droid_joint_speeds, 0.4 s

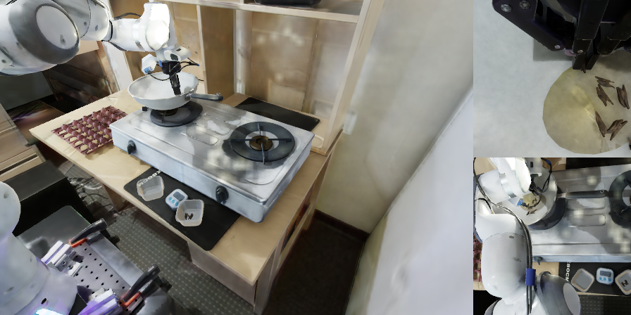R joints 35 51 -20 -64 14 115 55, 719 284 151, 4 -4 -100, -63 -78 1, 7. Camera 101 -466 624, 61 44 -65, 58 -81 -1

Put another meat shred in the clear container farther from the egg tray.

[-0.02, 0.02, 0.01, 0.04, 0.01, -0.03, -0.01, 0.85]
